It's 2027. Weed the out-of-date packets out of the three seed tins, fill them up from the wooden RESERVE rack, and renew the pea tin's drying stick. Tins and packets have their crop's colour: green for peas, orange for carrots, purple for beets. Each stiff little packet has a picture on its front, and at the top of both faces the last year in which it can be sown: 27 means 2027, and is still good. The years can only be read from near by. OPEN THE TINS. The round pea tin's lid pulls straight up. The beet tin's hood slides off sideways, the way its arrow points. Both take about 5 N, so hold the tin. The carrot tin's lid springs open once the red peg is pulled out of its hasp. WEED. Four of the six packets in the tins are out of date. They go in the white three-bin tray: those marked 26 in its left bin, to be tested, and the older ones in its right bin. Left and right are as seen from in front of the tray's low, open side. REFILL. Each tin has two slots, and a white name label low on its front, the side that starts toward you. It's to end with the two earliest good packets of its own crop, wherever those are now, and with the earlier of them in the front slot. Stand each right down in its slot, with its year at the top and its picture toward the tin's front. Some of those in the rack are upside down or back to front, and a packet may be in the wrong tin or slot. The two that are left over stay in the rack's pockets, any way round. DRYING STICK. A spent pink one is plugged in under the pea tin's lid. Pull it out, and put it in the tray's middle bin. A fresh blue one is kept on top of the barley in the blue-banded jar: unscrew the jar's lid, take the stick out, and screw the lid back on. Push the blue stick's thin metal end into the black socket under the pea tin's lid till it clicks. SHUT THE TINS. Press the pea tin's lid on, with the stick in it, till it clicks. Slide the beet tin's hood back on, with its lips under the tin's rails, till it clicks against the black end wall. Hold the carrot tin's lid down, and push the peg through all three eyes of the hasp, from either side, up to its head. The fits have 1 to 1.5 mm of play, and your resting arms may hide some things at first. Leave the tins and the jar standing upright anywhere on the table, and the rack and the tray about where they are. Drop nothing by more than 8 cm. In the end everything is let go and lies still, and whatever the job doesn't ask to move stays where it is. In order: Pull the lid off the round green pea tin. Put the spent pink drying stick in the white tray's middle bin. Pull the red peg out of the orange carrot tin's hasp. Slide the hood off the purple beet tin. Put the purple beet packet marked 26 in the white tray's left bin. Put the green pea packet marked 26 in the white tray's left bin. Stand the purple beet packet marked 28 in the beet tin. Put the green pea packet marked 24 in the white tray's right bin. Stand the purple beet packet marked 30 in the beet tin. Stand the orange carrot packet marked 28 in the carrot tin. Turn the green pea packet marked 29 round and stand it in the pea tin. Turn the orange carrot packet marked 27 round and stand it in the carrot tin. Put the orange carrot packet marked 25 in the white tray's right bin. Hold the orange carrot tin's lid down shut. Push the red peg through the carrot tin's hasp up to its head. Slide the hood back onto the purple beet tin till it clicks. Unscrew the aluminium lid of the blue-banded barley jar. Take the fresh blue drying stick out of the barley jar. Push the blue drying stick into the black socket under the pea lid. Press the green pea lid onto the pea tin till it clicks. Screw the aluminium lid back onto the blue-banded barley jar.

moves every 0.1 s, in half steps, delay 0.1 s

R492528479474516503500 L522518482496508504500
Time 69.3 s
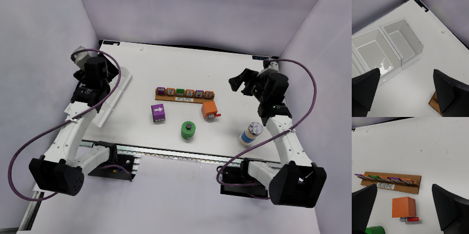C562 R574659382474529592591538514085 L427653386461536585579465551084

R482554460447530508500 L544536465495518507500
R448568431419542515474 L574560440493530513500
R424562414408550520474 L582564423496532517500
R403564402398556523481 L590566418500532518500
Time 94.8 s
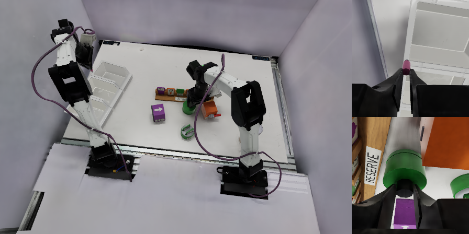C562 R526708379500600502529502404025 L395688424507592539598502480012

R510502479493502495490 L504504502
R508500483493500495490 L504504500
R508502483494500497490 L502504500
R508500483494500497490 L502504500
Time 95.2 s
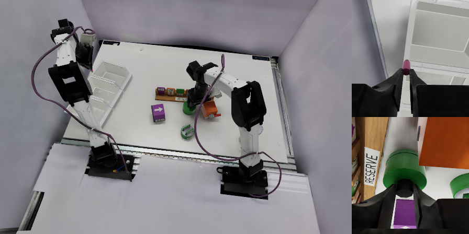C562 R527708379501600502528502404025 L395688424507592539598502480012

R506500485494500497490 L502504500
R505500489 L504504502
R501500494 L502504500
R502500496 L502504500
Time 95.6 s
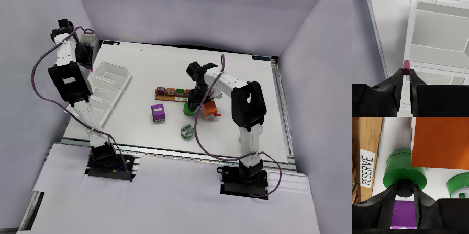C562 R527708377502600500528500404025 L395688424507592539598501479012

R502500496 L500504500
R502500496 L500504500
hold
hold
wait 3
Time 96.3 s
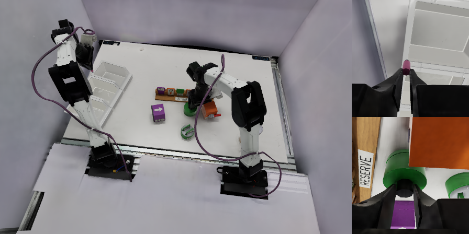C562 R528708377503600499528499404025 L395689424508592539598500479012

hold
R496500502
R496500504 L500496502
R496500504
R496500504
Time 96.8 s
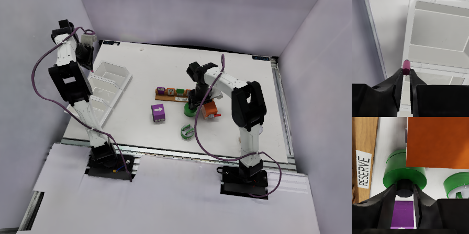C562 R528708376503600499528498404025 L395689424508592538598500479012

R497500506 L498496502
R497500506
R497500506
R497500506
R497500506
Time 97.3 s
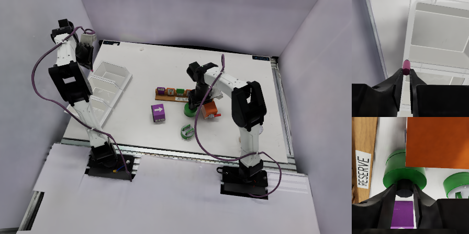C562 R528708376503600498528498404025 L395689424507592539598501479012

R497500506
R497500506502498502518
R496500504502498502518
R496500504502500502517
R497498506
R504472504502500502500 L516486482498504500490
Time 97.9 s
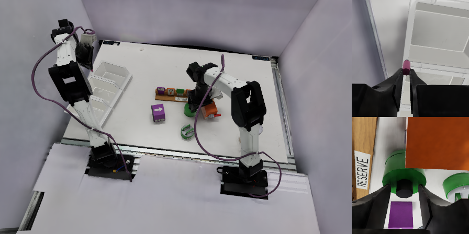C562 R528708376504600498529497404042 L395689424508592539598501479012

R512448501500500500500 L532472464
R513432505 L557462435500510500490
R513422509504502502500 L581450409504514502490
R512442503 L593454391513518505490
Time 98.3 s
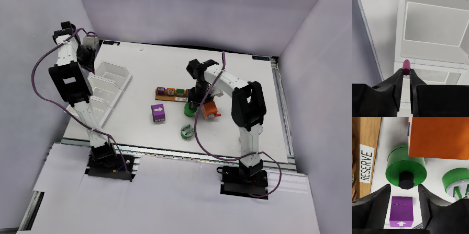C562 R527702377503600499530498405042 L401690416511594532597497477012

R516464496 L589468392519518506490
R516474496 L569498410517514504490
R512474501 L549524430510512503490
R510474503 L523524469510508503490
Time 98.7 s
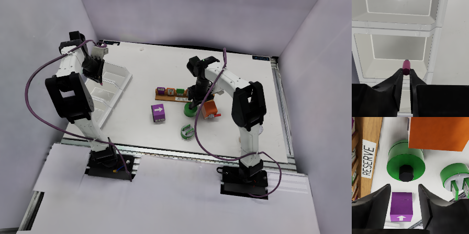C562 R528700377504600497530496405042 L414687398512593535595498470012

R508474503 L509516491508506503490
R509474505504502504500 L503496506510504503490
R504478504 L501488508512504503490
R502484502 L502490504508504503490
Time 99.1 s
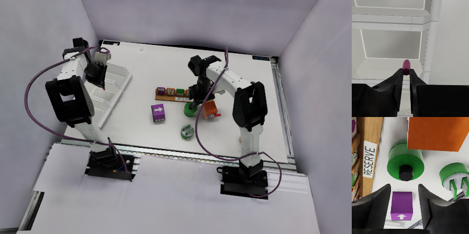C562 R529698377503600498529497404042 L415691396513593534595498470012

R498494500 L502490500508504503490
L504490498506504503490
R496502500 L504494498
R496502500
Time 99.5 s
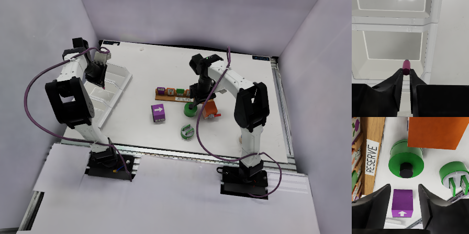C562 R530697377503600499529499404042 L415689397512592538595501468012

R496502500
R496504500 L500506498
R498504498 L500504498
R498504498 L498504498
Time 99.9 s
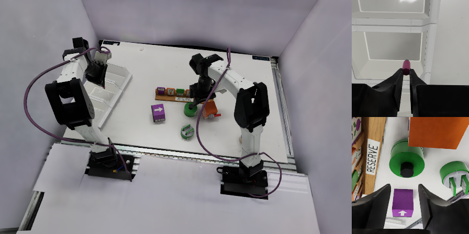C562 R529696377502600500529499404042 L415689397512592538595501468012

R498504498
R498504498 L498504498
R498504500
R500504500
R500504500
R500504500
R500504500
R500504500
R500504500
R500504500
R500504500
R500504500
R532490497500498500500 L495528507502500500490
R564478495500494500500 L491552513506498501490
R615470488500494502484 L489580511
R656460477502496504484 L490590515504498500490
R669468466507502505488 L490580515
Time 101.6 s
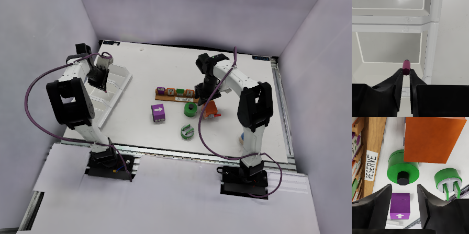C562 R543696376503600496529496404027 L416700395513593536595500467012

R661484464513508507500 L489568513504498500490
R625516462513508505500 L489540513506498501490
R591538470512510503500 L490516517508498501490
R540552480508504503500 L490500517508498501516
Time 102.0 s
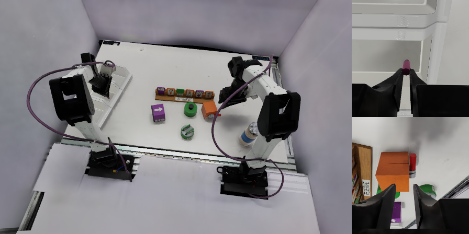C562 R567696368501600496520496402027 L416709395513593535595499467012

R502556486506498501500 L489498513506498501516
R488536499508496501500 L491498509504498500515
R487518505510498501500 L493498507
R491506509510498501500 L494462501
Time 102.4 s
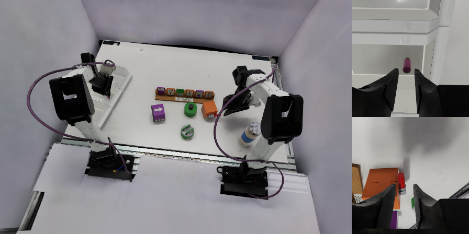C562 R568703366500600496520496402027 L415708396512592537595500468027

R495502507508500501500 L499424494498500498500
R494502503 L522412496500504496500
R496500500 L542404501505510493500
R496498498 L587426489509518487500
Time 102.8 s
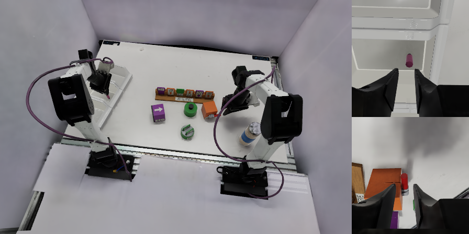C562 R568704366500600498520498402027 L415702396512592536595500468027

R496496500 L628444478508526479500
R498494502 L662456472509532475500
L679468461509534471500
L680474456507532471473
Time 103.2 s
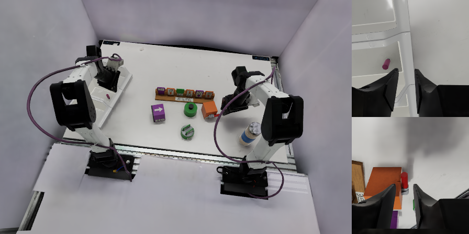C562 R568703366500600500521500402027 L434697393526590536588494452027

L677472463511530473473
L676466471515528472482
L674466473517528472500
L674464475519528470500
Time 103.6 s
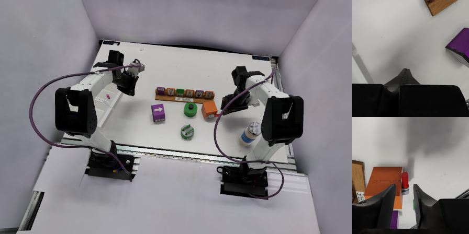C562 R568703366500600500521500402027 L461696387541585532575488435000

L675462477523528469500
L677462477523528467500
L679458477525530467500
L681454478526530465500
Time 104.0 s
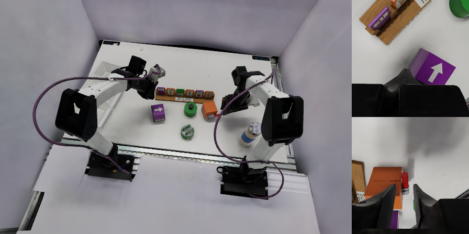C562 R568703366500600500521500402027 L486694382556577530560487421000

L679456481527530467500
L679466479527528467500
L679472479525528469500
L679466479527526467500
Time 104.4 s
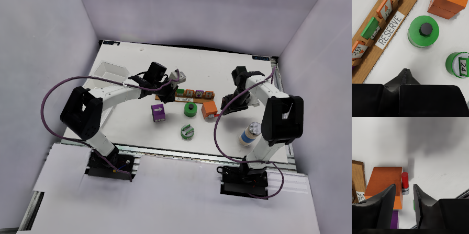C562 R568703366500600500521500402027 L512692375570566525542490410000

L679456483529524467500
L678442491532522464500
L676432493532520462500
L649438498528514465500
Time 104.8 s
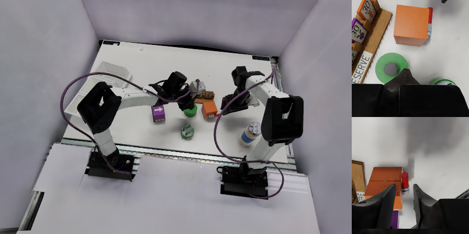C562 R568703366500600500521500402027 L533694369579558518527494404000

L623450501525510467500
L579480506516502476500
L549504509510498485500
L532498513509496487500
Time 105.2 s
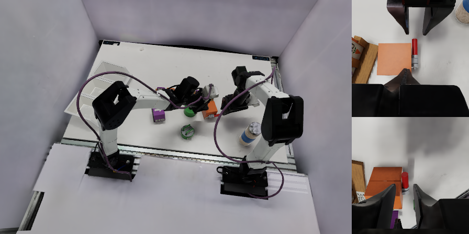C562 R568703366500600500521500402027 L548695367585549516519499402000

L523488510507496489500
L517482504505496491500
L514482502503496492500
L512484501503496494500
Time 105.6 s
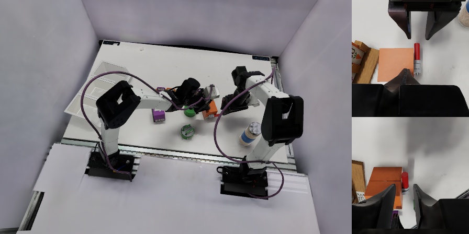C562 R568703366500600500521500402027 L550695368586547517519500402000

L512486501503496494500
L510488499
L506492499
L502496500
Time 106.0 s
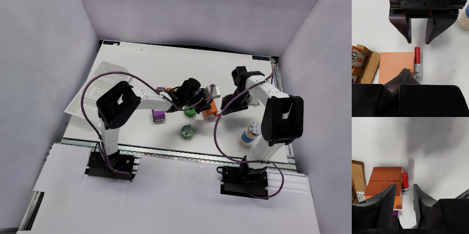C562 R568703366500600500521500402027 L551694368587545519520502402000

hold
hold
hold
hold
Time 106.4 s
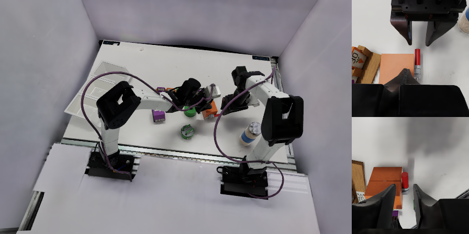C562 R568703366500600500521500402027 L551694369587544519521501402000

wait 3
R490522503 L496518498
R481542506502502500500 L494536499498502502500
R476552503 L490548497497500506500
R474552503502500500500 L490550497495500509500
R481530510 L489548495493500511500
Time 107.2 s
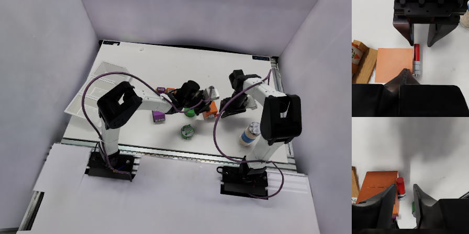C562 R566709364500600497520497402027 L550698368586547519521500402000

R490514515 L488544497493500511500
R494508515 L483556494491500513500
R495506513 L481566492490500517500
R495506511 L481566490490500517500
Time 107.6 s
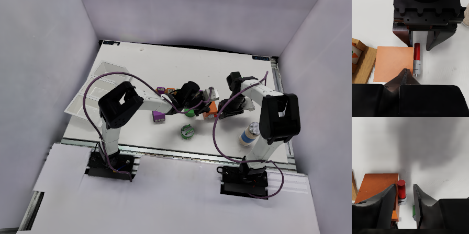C562 R565710365500600499520499402027 L550698368587546519521501402000

R495506509 L479566488490500517500
R497504506 L477564488488500519500
R498504504 L477564488488500519500
R500502504 L477566488488500519500
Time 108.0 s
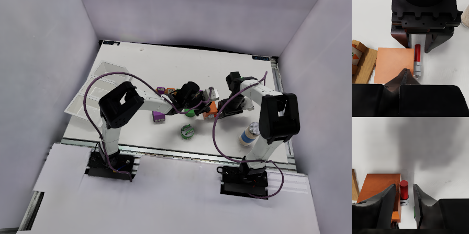C562 R564711366500600500520500402027 L551698368587545519521501402000

L477566488488500519500
L477564488488500519500
L474564487488500519500
L474564487488500519500
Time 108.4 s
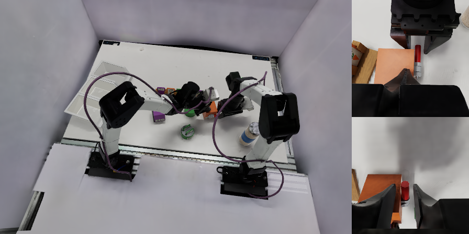C562 R564711366500600500520500402027 L551698368587544519521501402000

L474564487488500519500
R502498500500500500474 L474564487488500519500
R500498500500500500474 L474564487488500519500
R500498500500500500484 L476564486488500519500
R500498500500500500489 L476564486488500521500
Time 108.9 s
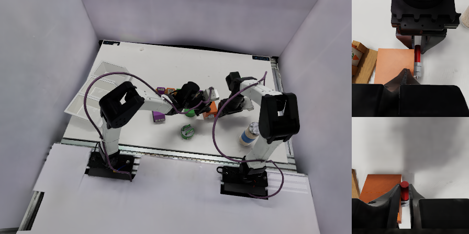C562 R564711366500600500520500402012 L551698368588544519521501402000

R524498501500494500489 L474564487488500521500
R547498505500490500489 L474564487488500521500
R563498509500496500490 L474564487488500521500
R572498510498502500490 L474564487488500521500
R547498507 L475564489488500521500
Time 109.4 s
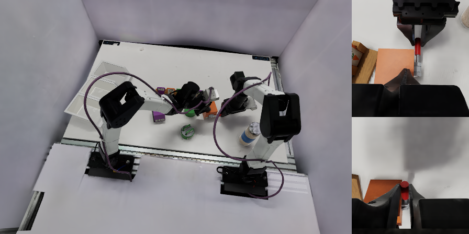C562 R571711367500600500519500402012 L551698368588544519521501402000

R523496506 L475564489488500521500
R507494505500494500490 L475564489488500521500
R503492506502494500490 L474564487488500521500
R503492506 L474564487488500521500
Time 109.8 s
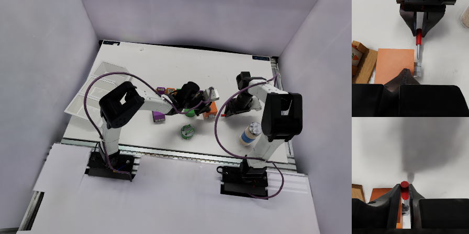C562 R574712367500600499518499402012 L551698368588544519521501402000

R503492506 L474564487488500521500
R503492506 L475564489488500521500
R502492504 L475564489488500521500
L475564489488500521500
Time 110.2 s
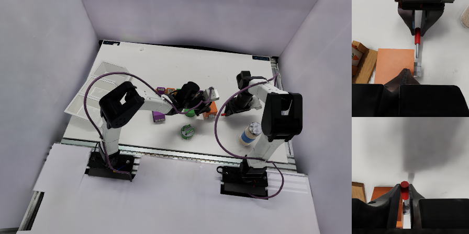C562 R574711368500600501520501402012 L551698368588544519521501402000

L474564487488500521500
L474564487488500521500
L474564487488500521500
L475564489488500521500
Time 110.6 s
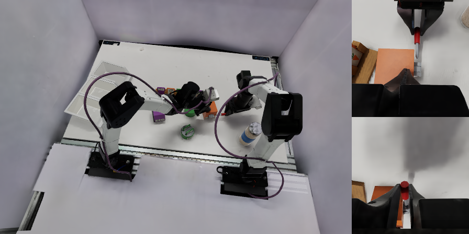C562 R574711368500600500521500402012 L551698368588544519521501402000

L475564489488500521500
L475564489488500521500
R511510495502500498490 L481538496492504515500
R521520488503500494490 L488512503495510509500
R521530486503498494490 L490492515497512506500
R520534484504500496490 L491472527498514504500
R514532497506500497490 L490464553500512504500
R510532503506500497490 L490456574504510500500
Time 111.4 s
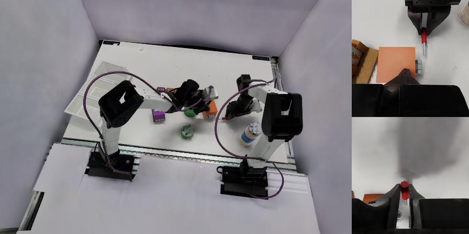C562 R576716364501600497521497402012 L549698371587547516518499402000

R507524505506500497490 L491464587506508497500
R507518505 L492480591506508497500
R504516502 L493500585506510497500
R506514499 L495510583506510495500
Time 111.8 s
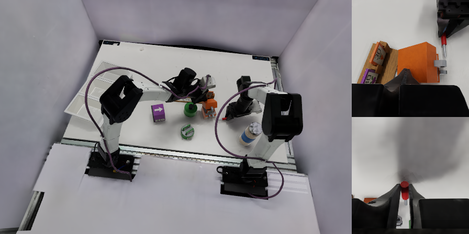C562 R576717365502600499521499402012 L547697385587547517519500402000

R506514497 L490506572506510495500
R506514497 L485494566506510495500
R504512498 L480460558508506495500
R504508500 L478432553507504493500
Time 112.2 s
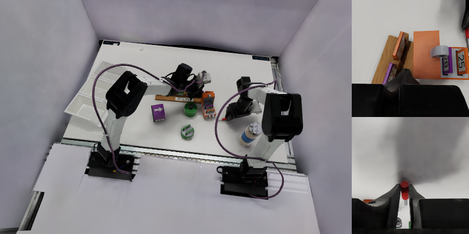C562 R577718364502600500521499402012 L543703395586549517520498402000

R502504502 L488434536507506493500
L496440521507506493500
L503446514509508493500
L505446513511506491500
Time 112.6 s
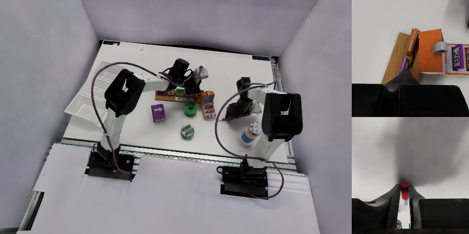C562 R577719365502600500521500402012 L540702397585550516521497402000

L508444515511506491500
L508442515513506491500
L507446513511506491500
L503456512509504493500
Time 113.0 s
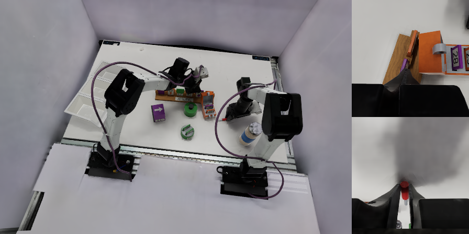C562 R577719365502600500521500402012 L541699398586549515518498402000

L501464510508502495500
L499472508506500495500
L502486500
L501502494
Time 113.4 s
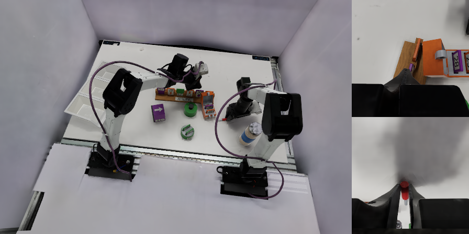C562 R577719365502600500521500402012 L541693400588545517518502402000

L501510494
L501512494
L501512494
L501512494
L501512494
L501512494
L500512496
L500512498
L498512498
L500512498
L498510498
L498510498
L498510498
L500510498
L500508498
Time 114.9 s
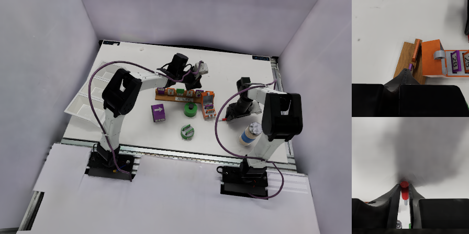C562 R577719365502600500521500402012 L541694400588545516518501402000

L500506500
L500504500
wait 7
R500500502500500500517
R500500500500500500517
R500500502500500500516
hold
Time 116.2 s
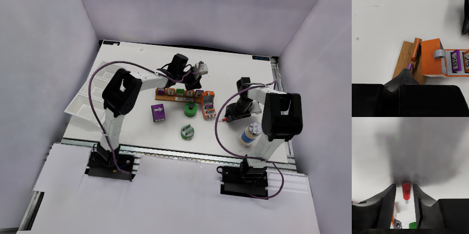C562 R577719365503600500521499402028 L541694400588546516518501402000

R505474493498500500500 L475494493502502502500
R509448487494498501500 L452488483502506504500
R487420493499474510500 L410474467503510506500
R464398500506448519500 L379444463507514505500
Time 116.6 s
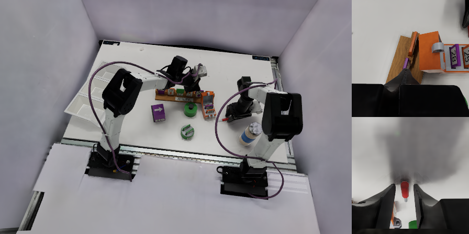C562 R578715365502600497522497403028 L537700396586550513517497401000

R424380508520410534500 L350412456512516503540
R397372511529382543500 L341404447516518500540
R378382511535370544540 L337430427512520499540
R374394510539368542540 L338458413506520501540
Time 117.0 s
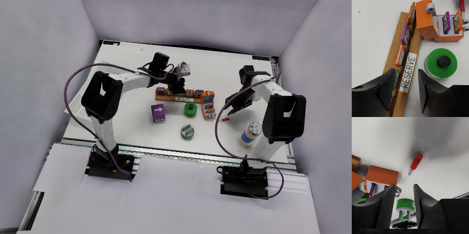C562 R568700369488599506560512421039 L513688393586549514514503401041

R380412505541374540540 L343484404504520498540
R386426504543378540519 L346496400506520495529
R386442508548380539514 L358512395509518489506
R383456515556382538505 L368524394512514485500
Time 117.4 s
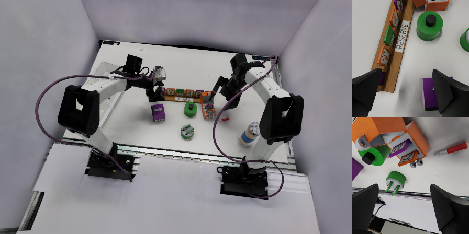C562 R553688371467594511589535470083 L487687383587548513513505401082

R379470515561382540500 L390562395504504481500
R376474522567382541500 L407590403494494479500
R374476524571384545500 L442596428496494480500
R372478524571386547500 L467586457506496483500
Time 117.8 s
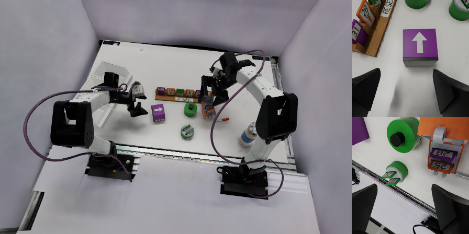C562 R538687371448585508583548527084 L469702368588544517520499402082

R368482522578388550500 L500554484509500487500
R364484523584390551500 L515532494505500487500
R363488517588392555500 L525510503503500490500
R364494507589394557500 L528502503501500492500
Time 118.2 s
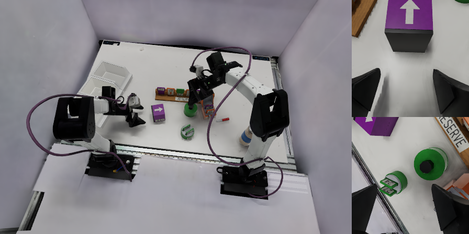C562 R522688373431573503549543576084 L468711366589541520522500402082

R371506494580402554500 L534504494499504492500
R376516485570410551500 L531506491499506494500
R390512486561426548500 L521506490500506496500
R402506484553436547500 L513502491
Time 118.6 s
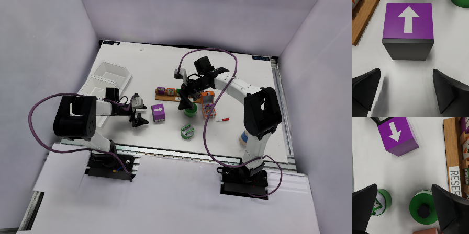C562 R508692373421561494510523597084 L472712366590539519520501402082

R416506485545450541500 L505500491
R420508487536460536500 L505500489
R428522482523470528500 L504502485494502497500
R435532475512478521500 L504502485492502497500
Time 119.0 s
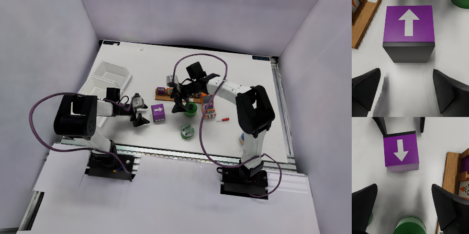C562 R498697372416553487487504599084 L473711367590538519519503402082

R451520477506484517500 L502502486494502499500
R466504480504488516500 L503500488494502499500
R474488487504490516500 L503500490
R479482488503492514500 L503500492
